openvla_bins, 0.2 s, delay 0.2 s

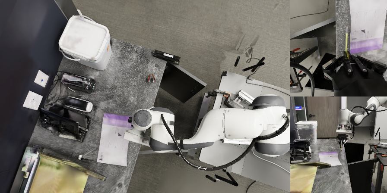R -28 149 1159, -6 20 98, -96 -28 0, 7. Camera 1235, 0 -18 -98

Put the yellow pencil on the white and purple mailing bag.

112 141 125 127 119 135 0
